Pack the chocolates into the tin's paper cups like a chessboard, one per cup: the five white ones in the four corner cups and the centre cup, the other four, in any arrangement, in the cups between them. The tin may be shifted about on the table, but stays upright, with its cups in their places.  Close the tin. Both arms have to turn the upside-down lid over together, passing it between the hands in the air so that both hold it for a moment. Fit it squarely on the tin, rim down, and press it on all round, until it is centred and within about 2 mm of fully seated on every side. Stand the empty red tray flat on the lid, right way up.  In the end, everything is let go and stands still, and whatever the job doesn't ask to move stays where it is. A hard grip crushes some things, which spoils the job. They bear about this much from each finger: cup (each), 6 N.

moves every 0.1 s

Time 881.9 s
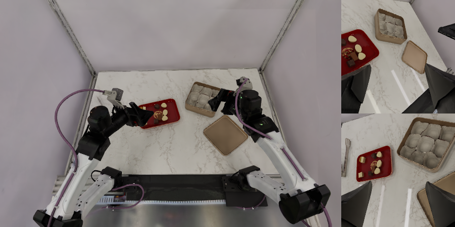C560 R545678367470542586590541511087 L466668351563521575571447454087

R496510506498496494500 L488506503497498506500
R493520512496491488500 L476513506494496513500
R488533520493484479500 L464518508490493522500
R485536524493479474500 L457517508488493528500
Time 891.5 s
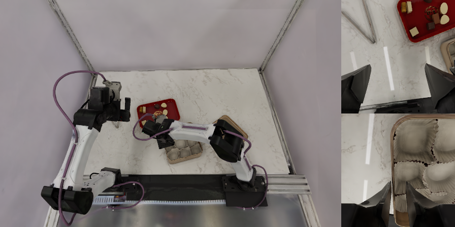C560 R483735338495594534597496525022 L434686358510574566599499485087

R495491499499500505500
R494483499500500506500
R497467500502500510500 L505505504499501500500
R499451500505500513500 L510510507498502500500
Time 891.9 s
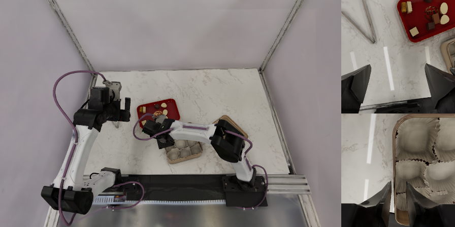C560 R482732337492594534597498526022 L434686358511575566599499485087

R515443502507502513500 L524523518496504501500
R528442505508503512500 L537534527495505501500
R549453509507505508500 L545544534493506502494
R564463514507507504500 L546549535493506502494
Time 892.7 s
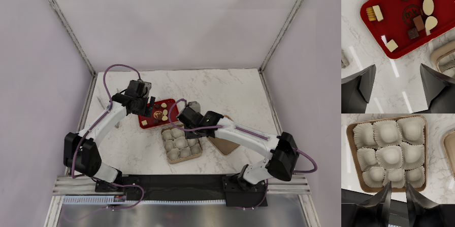C560 R515707341486586549599508514022 L458710373515586549595501469069

R586473513511512494500 L541528533496507500488
R587474513511513493500 L542528532496507500493
R586477512509513492500 L542531530495507500493
R584479512508512492500 L542533527495507500500
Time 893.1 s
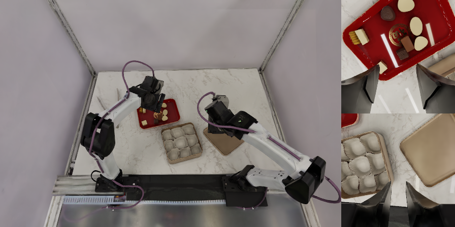C560 R542698346496580560600506499022 L470720384516589543593501463059

R578481511505509492500 L540532524495506500500
R572483509504506492500 L538530522496506499500
R563484507501502494500 L531523516497504499500
R556483507501499496500 L523517510497503499500
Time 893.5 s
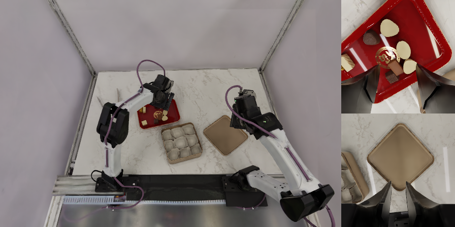C560 R567692348511577563599499484022 L480729391517590539591501459058

R551481508501497498500 L514509503498502499500
R547475510503496499500 L508503500
R533474511505494500500 L505502497
R521476511505493500500 L505502496
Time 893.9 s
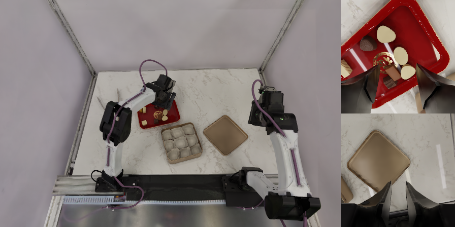C560 R585688349516576563598497478022 L482730393517590539591501458058

R506484510504491501500 L504502496
R498488509503492501500 L504503496
R496489508503495501500 L504502496
R496489508503497501500 L503502497
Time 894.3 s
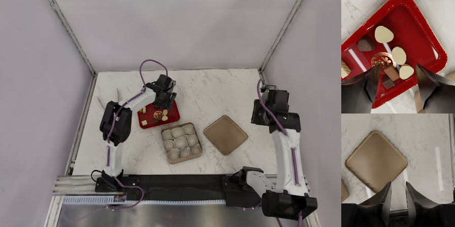C560 R586687349513576563599496483022 L482730392518590539591500458058

R497489508504498501500 L502502498
R498489508504498501500 L500502498
R498490507504499501500 L498502498
R498493506503499501500 L498501498
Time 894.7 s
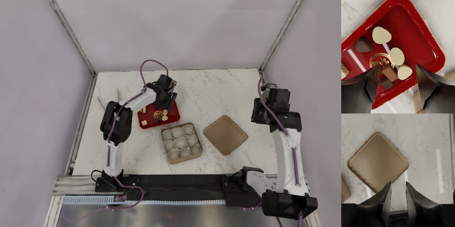C560 R585685350512575565599497485022 L483731392519590538591499457058

R499496504 L498501498
R500499503 L498501498
R500499502 L498501499
R501499502 L498501499
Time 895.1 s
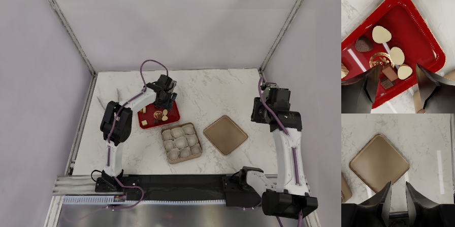C560 R585685351511575565599498486022 L483731392519591538591499457058

hold
hold
hold
hold
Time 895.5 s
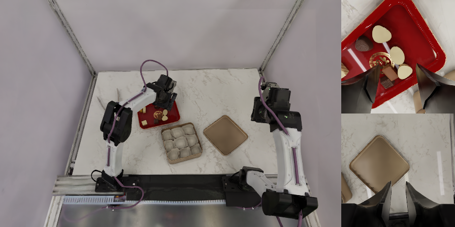C560 R585685351511574566599498486022 L483731392519591538591499457058

hold
L499503500499500500494
L499506500499499501494
L499515500497498502488
L499522500496497502492
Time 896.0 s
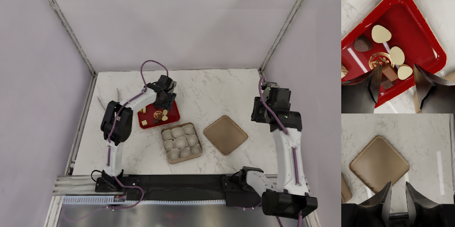C560 R585685351511574566599498485022 L483732391518591537591499458051

L498527501495496503494
L499526502496495503500
L499519504497496502500
L500513506499497501500
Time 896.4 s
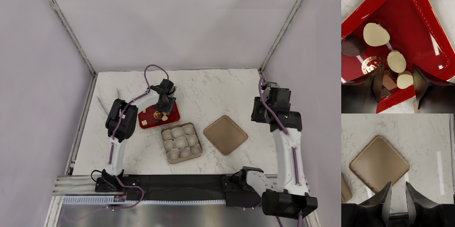C560 R585685351511574566599498485022 L482742390514594530592499460045

L501505507
L501500506
L501498506
L501497507
L501497507502499500494
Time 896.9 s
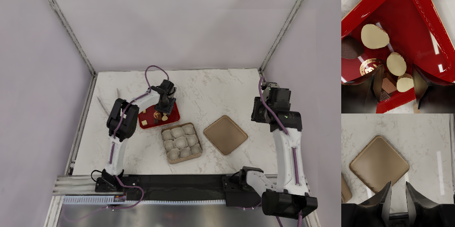C560 R585685351511574566599498485022 L482743390514595529592499461045

L501497507502499500494
L501498505502499500488
L500500502501499500488
L499501501501499501488
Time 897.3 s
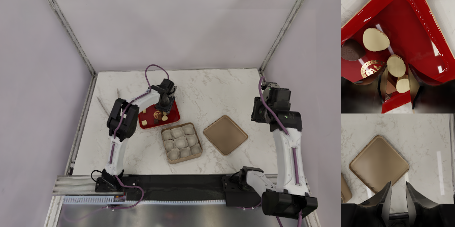C560 R585685351511574566599498485022 L483742391514594531592499461030

L499501501500499501488
L499501501500500500488
L499500501500500500488
L500501501500500500494
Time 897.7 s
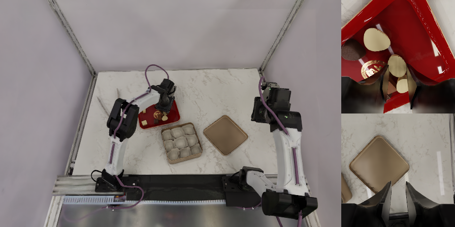C560 R585684351511574566599498485022 L483742391514594531592499462027

L501501500500500500494
L501492501502500499494
L501483501504500498504
L500468501507500497500
L500453501510500495500
L507445493510505495500
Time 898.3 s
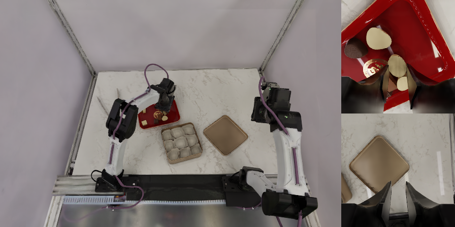C560 R585684351511574566599498485022 L483739392515593534593499462028

L515443484509509496500
L531455467506521501500
L543470451502531506500
L545482444500540510500
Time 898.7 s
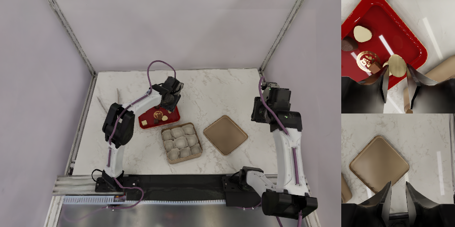C560 R585684351511574566599498485022 L493728384521591536585502447028

L542484448500544512500
L537482456501544511500
L535482460502543510500
L535487459500539509500
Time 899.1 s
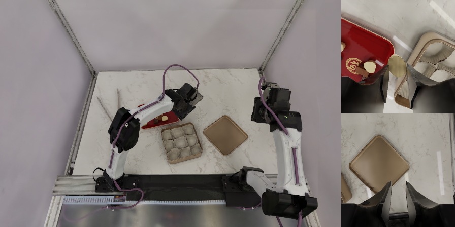C560 R585685351511574566599498485022 L506723372526592530557511419028

L536495453498536510500
L529498459497528508500
L520498466497521507500
L507498479497513504500
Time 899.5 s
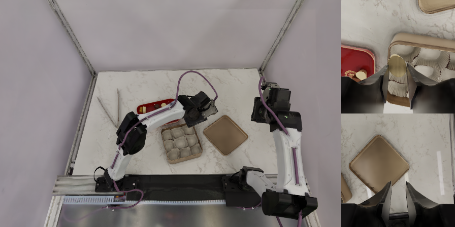C560 R585685351511574566599498485022 L517722361526594524533514407028

L500497489498508503500
L496498494498505502500
L497498495498504501500
L497498495498504501500
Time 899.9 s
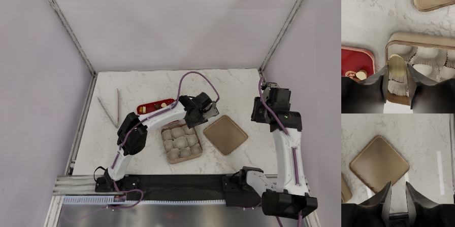C560 R585685351511574566599498485022 L517722360526594523531514406028

L498498495498504501500
L498498495498503501500
L499498497
L500497498
